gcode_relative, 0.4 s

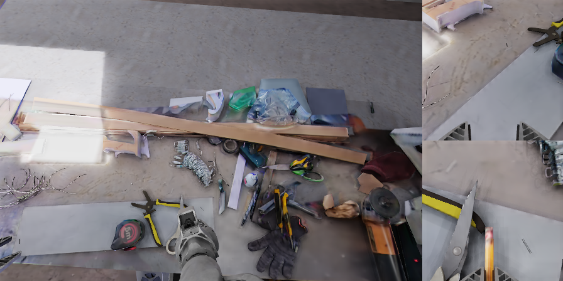R 434 -23 37, 32 10 -94, 31 -95 0, 5. L 380 410 154, 48 -47 -74, -70 -72 0, 38. Camera 436 -53 706, 38 -4 -92, -1 -100 4

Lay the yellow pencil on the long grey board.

T1 G91 G1 X-0.6 Y-0.4 Z-5.2 A0.0 B0.0 C0.0 S0.0
T2 G91 G1 X0.0 Y0.0 Z0.0 A0.0 B0.0 C0.0 S37.7
